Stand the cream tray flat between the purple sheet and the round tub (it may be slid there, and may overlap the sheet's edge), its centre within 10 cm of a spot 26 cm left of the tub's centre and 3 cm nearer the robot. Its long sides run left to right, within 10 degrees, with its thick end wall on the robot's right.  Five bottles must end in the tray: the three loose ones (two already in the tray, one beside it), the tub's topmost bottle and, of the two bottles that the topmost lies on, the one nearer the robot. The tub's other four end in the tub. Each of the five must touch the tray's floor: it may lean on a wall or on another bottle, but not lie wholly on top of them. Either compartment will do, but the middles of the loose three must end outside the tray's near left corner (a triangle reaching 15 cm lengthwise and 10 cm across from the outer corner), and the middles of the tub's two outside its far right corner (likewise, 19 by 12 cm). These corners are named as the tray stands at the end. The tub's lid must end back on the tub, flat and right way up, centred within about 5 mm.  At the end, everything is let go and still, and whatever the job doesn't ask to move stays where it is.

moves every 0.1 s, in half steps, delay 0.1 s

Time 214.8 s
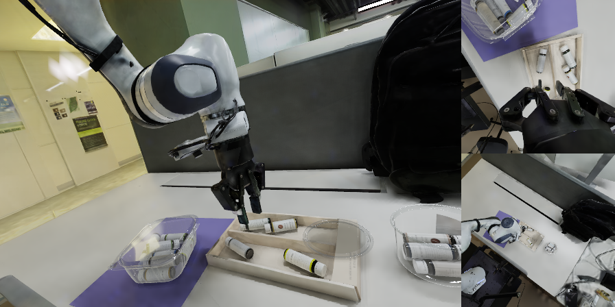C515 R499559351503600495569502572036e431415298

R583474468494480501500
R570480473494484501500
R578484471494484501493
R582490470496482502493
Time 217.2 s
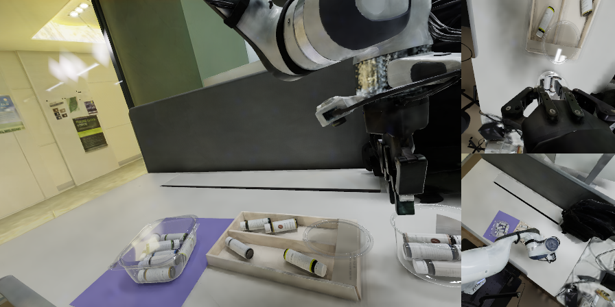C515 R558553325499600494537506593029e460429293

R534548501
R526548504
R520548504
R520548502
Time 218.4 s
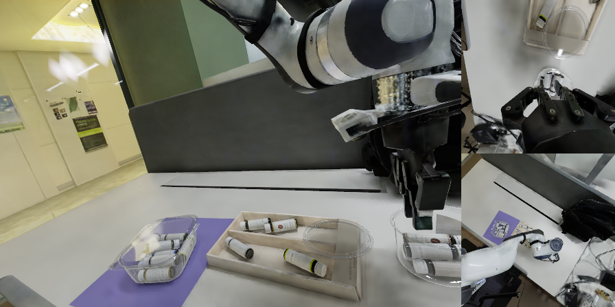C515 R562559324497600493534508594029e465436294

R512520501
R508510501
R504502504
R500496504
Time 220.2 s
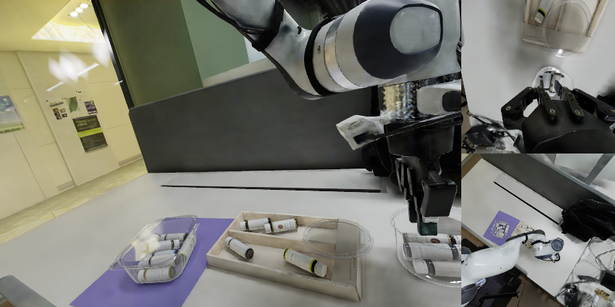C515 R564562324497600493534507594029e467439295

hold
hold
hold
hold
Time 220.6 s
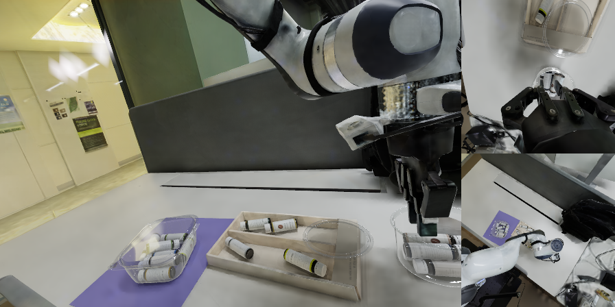C515 R564562324497600493534507594029e467438295

R502520502
R502536502
R504544502
R506550501
R508550503
R510548503
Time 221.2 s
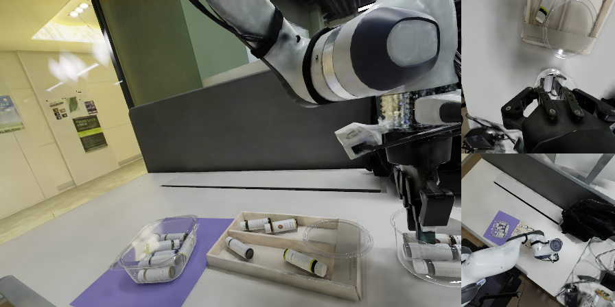C515 R563566324497600493534508594029e467440295

R513542505
R513536505
R510532503
R508532499
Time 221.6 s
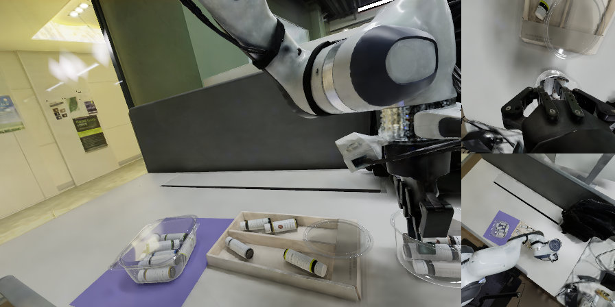C515 R563570323497600493534508594029e468442296

R506532497
R504530498
R504526498
R504522500
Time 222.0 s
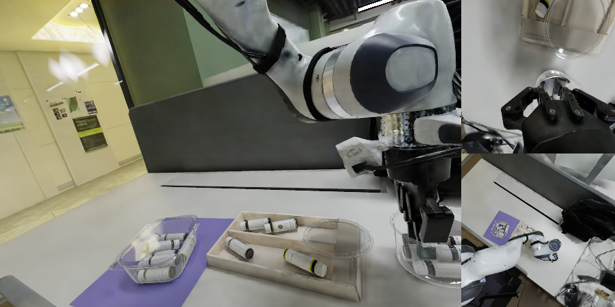C515 R563572323498600493534508594029e468442296

R504520500
R506518499
R506518499
R506516499
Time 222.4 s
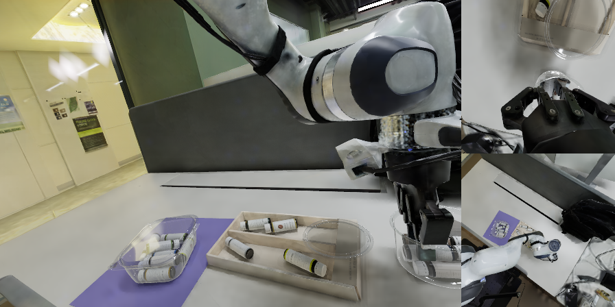C515 R562572323498600493534508594029e468443296

R506516499
R506516499
R506516499
R506516499500500500471
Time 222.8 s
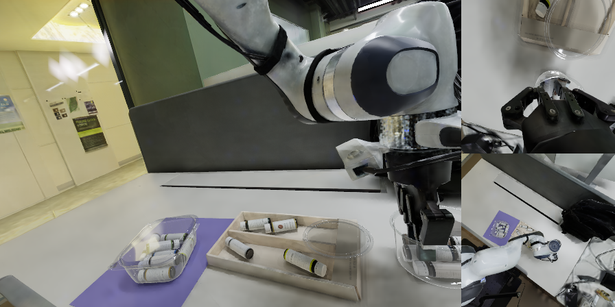C515 R562572323497600493534507594029e469443296

R506516499500500500471
R506516497500500500474
R506514497500500500478
R506514497500500500478
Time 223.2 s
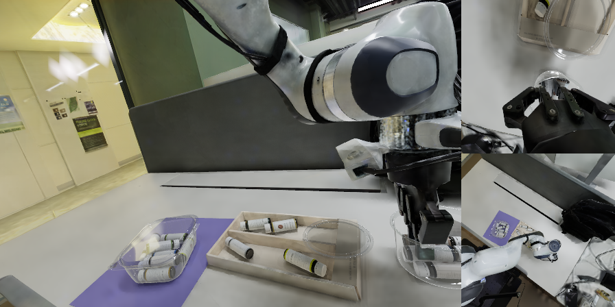C515 R562572323497600494534507594022e469442296

R506514497500500500478
R506514497
R506514497
R506514497
R506514497
R506514497
R506514497
R506514497
R506514497
R506514497
R506514497
R506514497
R506514497
R502490496498502500490
R498468496
R498422498500510500490
R498378502500518500490
R469356515502528500490
R436350526502534500490
R403388535500532502490
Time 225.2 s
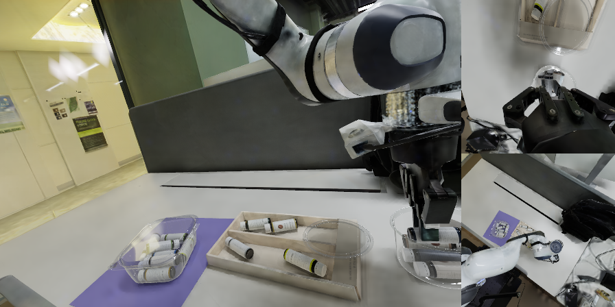C515 R564562324499600495540505591022e466438294

R381428533500528502490
R372460528498526502490
R397474514498520502490
R407482513500520500490
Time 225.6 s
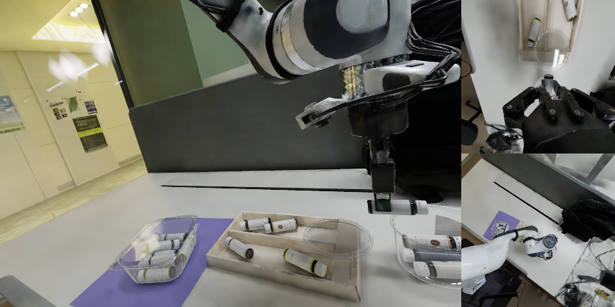C515 R551553331497600496550504586022e457428295

R409482514502522498490
R403484519502524496490
R417480516502520496490
R413486520502520496490
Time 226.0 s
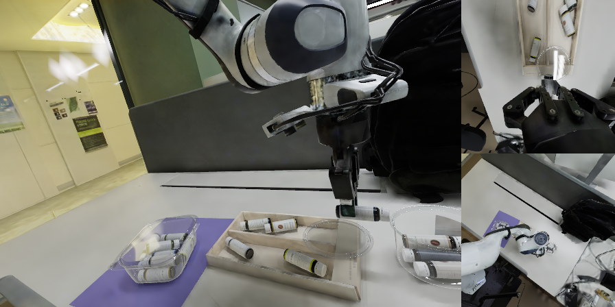C515 R539555334497600497557505582022e451424295

R413492520502522496490
R408500523504524498490
R423498517502520498490
R423502519502520498490
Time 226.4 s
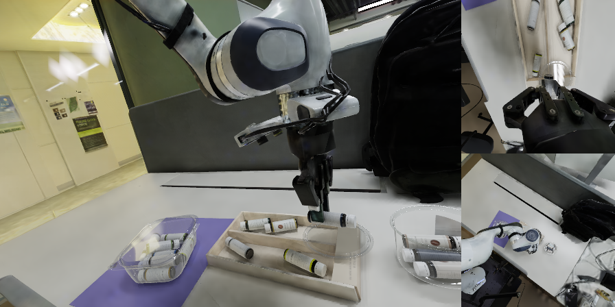C515 R528558338498600497563504578022e446421296

R422508521504520496490
R414514526504522496490
R428508521504518498490
R424510525504518498490
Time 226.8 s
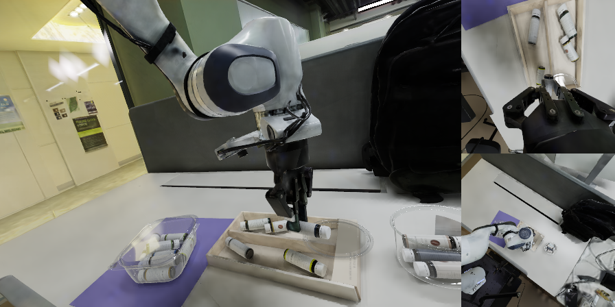C515 R518563342499600498568503573022e443420298

R424510527504520498490
R422512527504522498490
R432508524504518498490
R448512519504514498490
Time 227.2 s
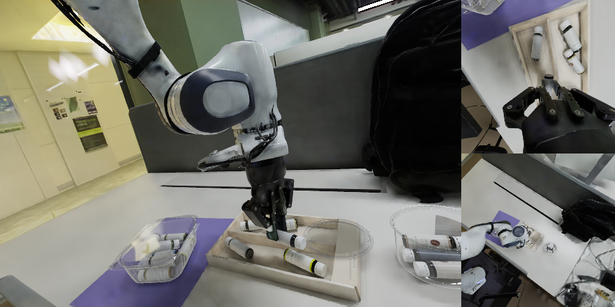C515 R508568345499600499573502568022e440420301

R463516513502512498490
R473518511502512498490
R481518510502510498490
R487520509502508498490
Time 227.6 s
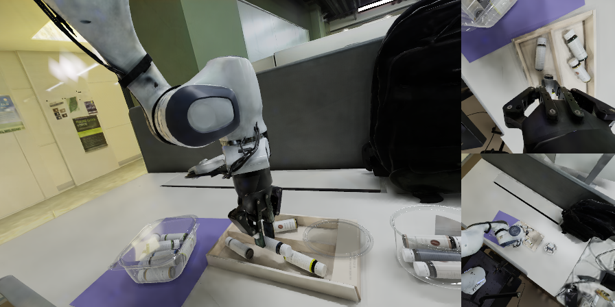C515 R503571347499600499575501566022e439421302

R491516509500508498490
R495514507500506498490
R497512508
R499512510
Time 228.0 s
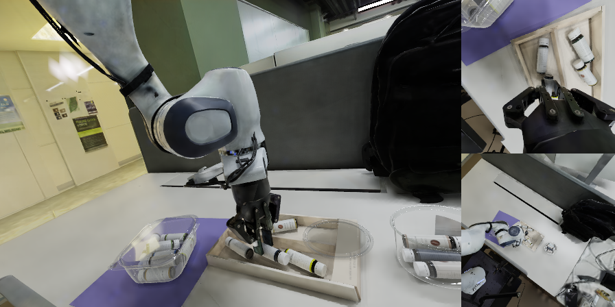C515 R501575346499600499576501565022e439423304

R499512512
R501506512
R503502514
R503502514
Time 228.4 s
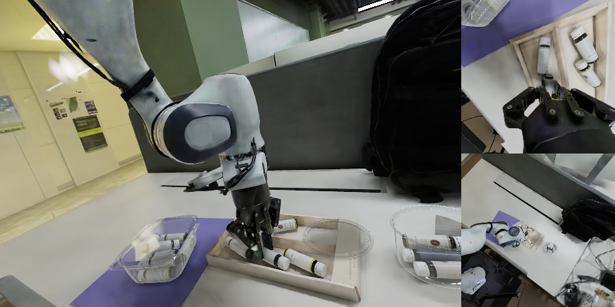C515 R501577346500600499577501564022e440424305

R503502514
R503502514
R503502514
R501502512
R501502510
R501502508
R501502506
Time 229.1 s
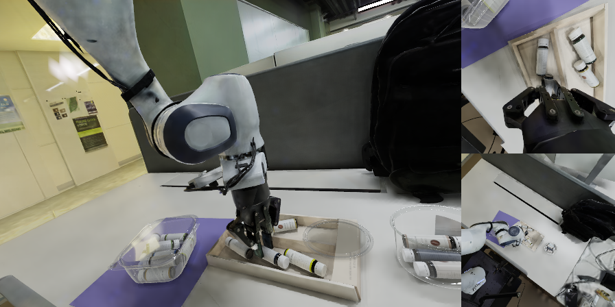C515 R501577347500600500577500564022e440424305

R500502504
hold
hold
hold
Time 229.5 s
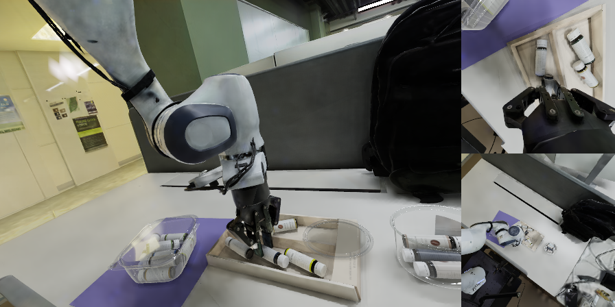C515 R501577348500600500578500563022e440424305

hold
R500502500500500502514
R500502500500500502514
R500502500500500500514
R500500498500500500508
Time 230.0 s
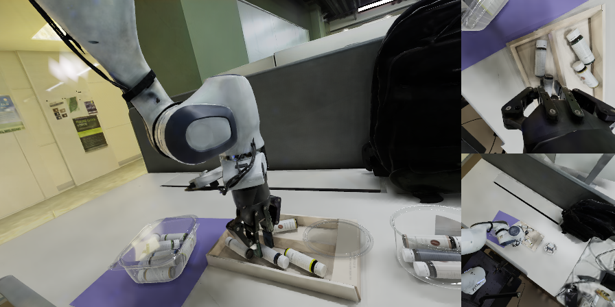C515 R501578348500600500578500563032e440424305

R502494498
R500490498
R500490500
R500490498
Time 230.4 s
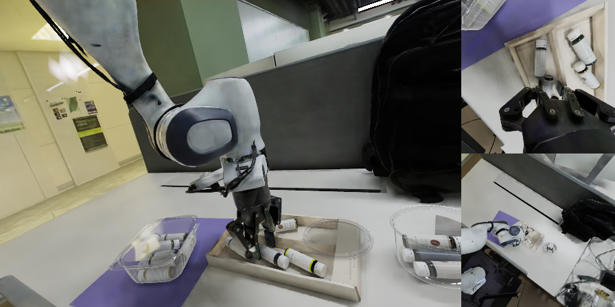C515 R501578348500600500578500563036e440425306

R500490498
R500490498
R500490498
R500474496498496500500
R498456496496492502500
R496450496486476503500
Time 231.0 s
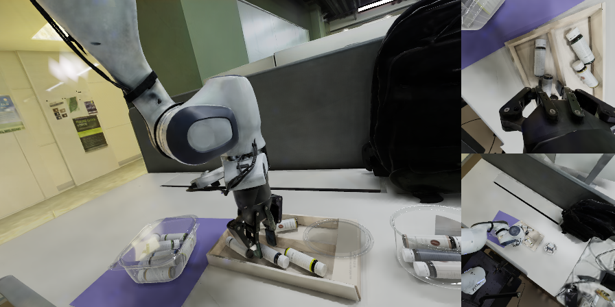C515 R502577348500600500578500563036e440424305

R493452495478462504500
R498462496470452505484
R502472498468448505484
R512484499466446505487
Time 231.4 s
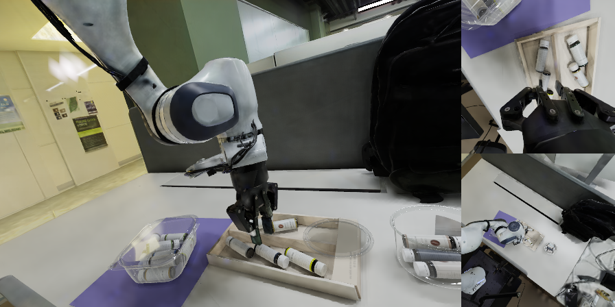C515 R502570349500600493568505573029e437421304

R520490500466444505500
R532500503464444505500
R539508504462444504500
R545516508462444504500
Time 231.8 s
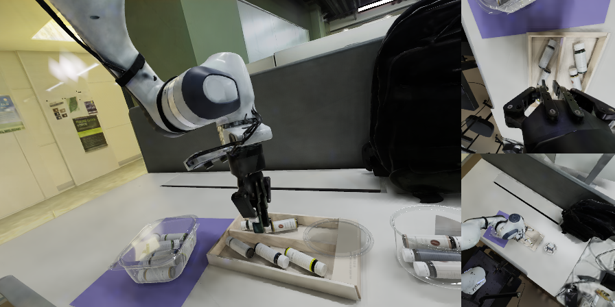C515 R503566351501598480548517586020e435423306

R547518510462444504500
R547518512462444504500
R549516512462444502500
R549514512462444502500
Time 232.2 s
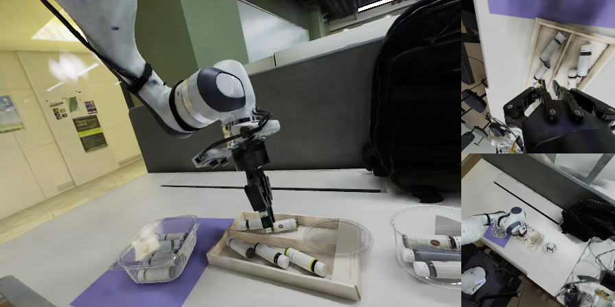C515 R508566353505594468525530592020e436428311

R549514512462444502500
R549512512460444502500
R549510512460444502500
R551510513460442502500
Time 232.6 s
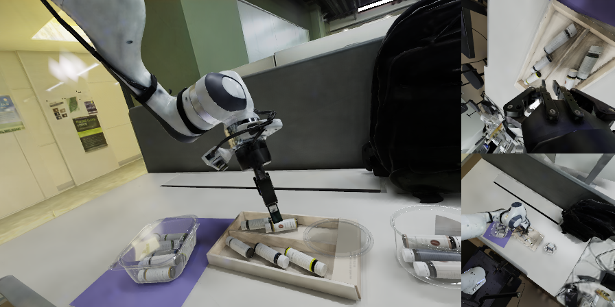C515 R512566355514589457501543590020e437434316

R551510513462444502500
R551508513462444502500
R549508513460444502500
R547510510460444502500
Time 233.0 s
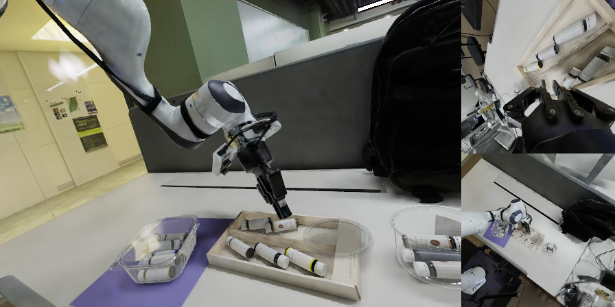C515 R518566358524583450478555581020e437439319

R545512506460444500500
R540518498470458499500
R535520493478474498500
R533520491484484497500
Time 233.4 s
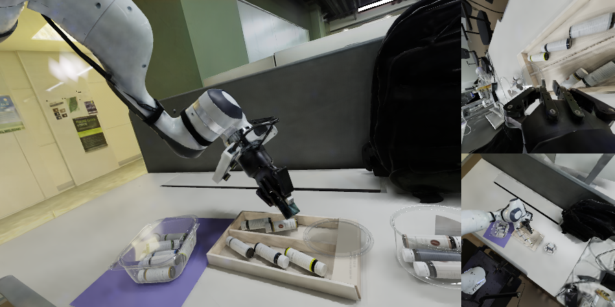C515 R522567359535577446461564567020e436443322

R533518491488488497500
R531520491490488497500
R529522491490490497500
R530522493492490499500
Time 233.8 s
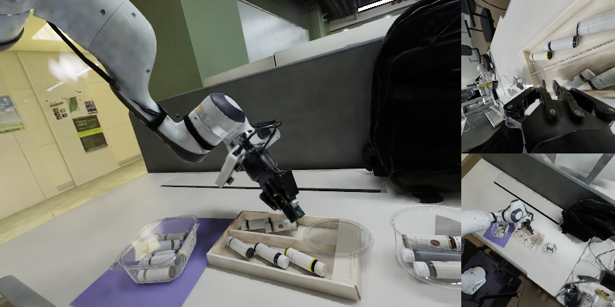C515 R524569357536575445460566564020e437445323

R526520498492490499500
R524518500494490499500
R522514502494490499500
R520514502494490499500
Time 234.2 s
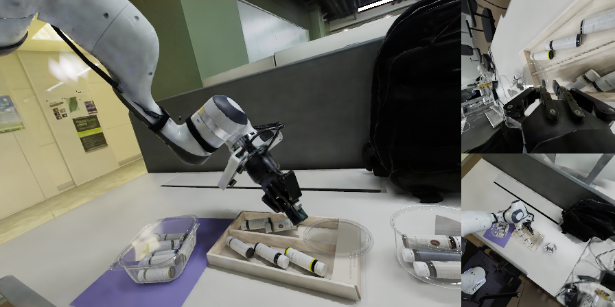C515 R525570356536575444460566563020e437446323

R518512502494490499500
R518512502494490499500
R516512503496492498500
R512510503498494498500
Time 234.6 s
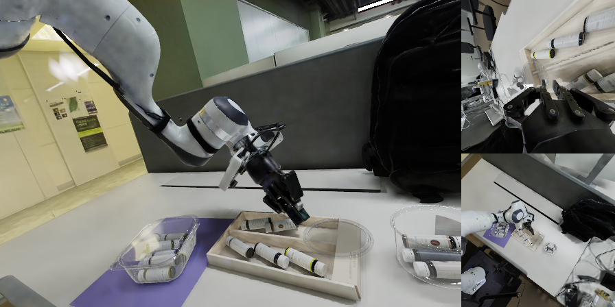C515 R526571356537574444458567561020e437447324

R508506501
hold
hold
R498496500
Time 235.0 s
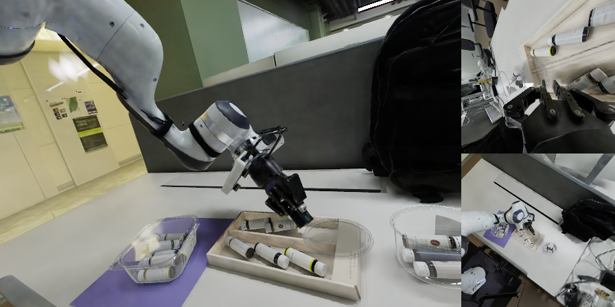C515 R527572356539573444457568559020e438449324

R498496500
R496496498
R496498498
R496498498
R496498498
R496498498
R496498498
R496498498
R496498498
R496498498
R496498498
R496498498
R496498498
R496498498
R496498496
R496500496
hold
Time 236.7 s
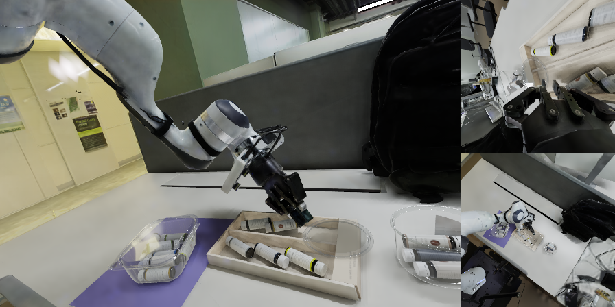C515 R527572357539573444458568560020e438449324

hold
hold
hold
hold
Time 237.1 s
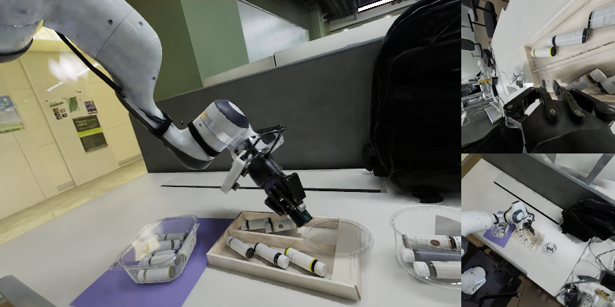C515 R527572356539573444457568560020e438448324

R506504497
R508508495
R511510493
R515514491
R519516490
R517514492
R516512495
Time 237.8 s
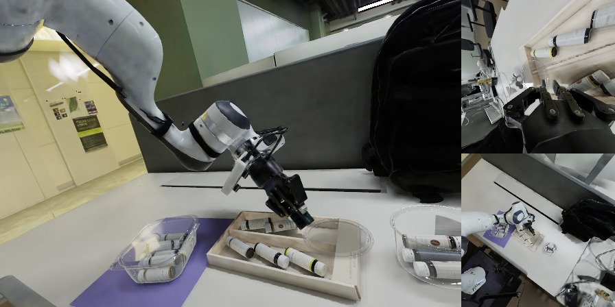C515 R528572355539574444457568560020e438448324

R512510499
R512510499
R510510501
R510510501
R510510501
R510510501
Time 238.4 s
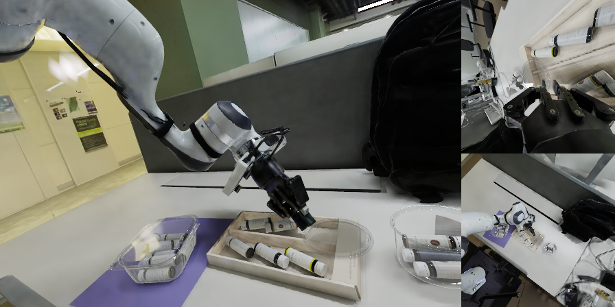C515 R528573354539574444457568560020e438449324

R510506503
R509502505
R507500505
R505498506
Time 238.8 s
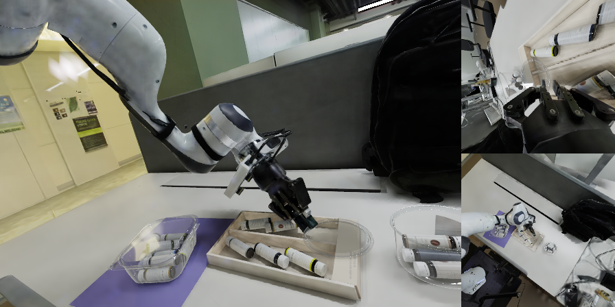C515 R529574354539574444457568560020e439449324

hold
hold
hold
R498498496
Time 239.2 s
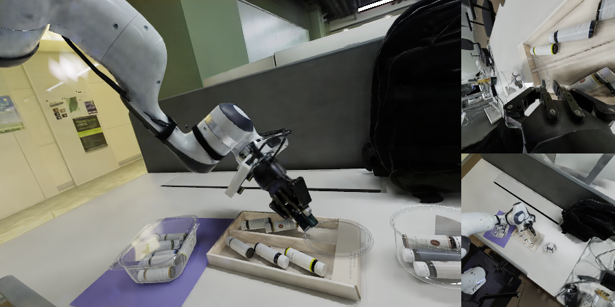C515 R529574355539573445458568560020e439450324

R498498496
R498498496
R498498496
R498498496
R498498496
R498498496
R498498498
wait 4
R498500500500500500480
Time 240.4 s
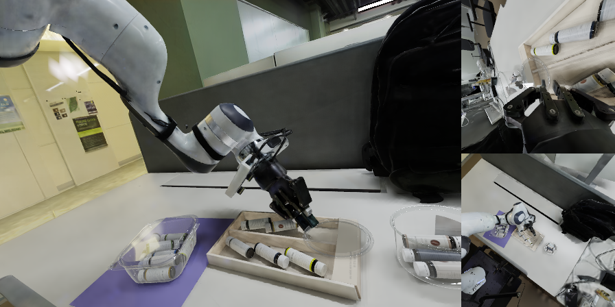C515 R529574355539573444458568560020e439450324

R498500500500500500480
R498500500500500500483
R498500500500500500490
R498502500500500500492
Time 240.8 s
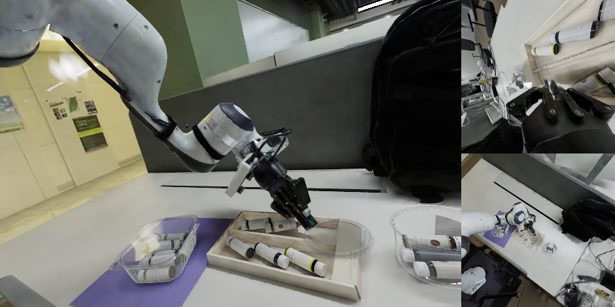C515 R530574355539573444458568560008e439450324

R498502500500500500492
R498502500500500500492
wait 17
R498502500500500500514
R498502500500500500507
R498502500500500500507
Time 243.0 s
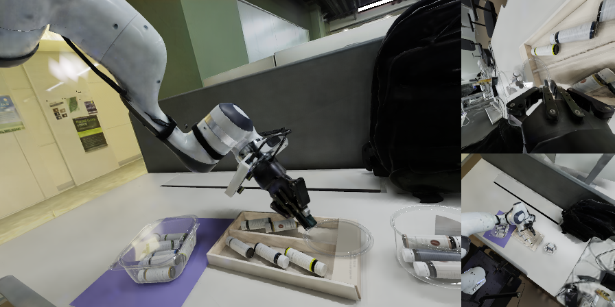C515 R529574355539573444458569559012e439450324

hold
R504496502
R506492501
R506492501
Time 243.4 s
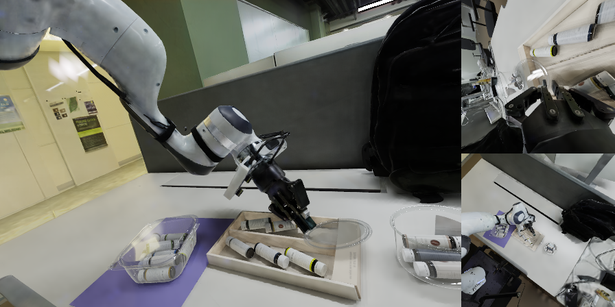C515 R529575354539572443457569559015e439451325

R506492501
R504494502
R502494504
R502496504
R500494504
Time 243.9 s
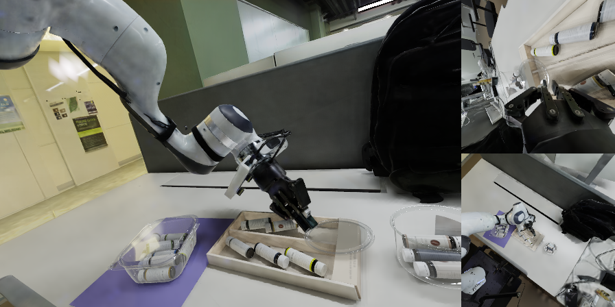C515 R529574355540572443458569559015e439450325

R498494504
R496496502
R496498502
R496500500
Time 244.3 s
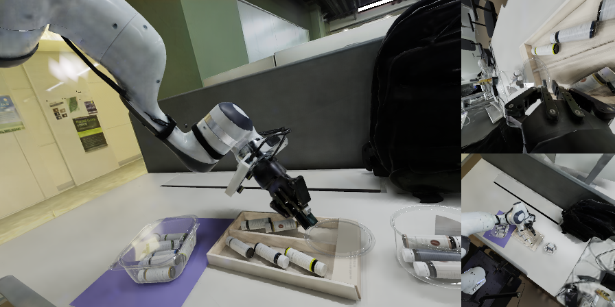C515 R530573355540573444458569559015e439450324

R496502500
R496502500
R496502498
R496502500
R496502498
R496502498
R496502498
R496502498
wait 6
R500502496
R502502496
R502502496
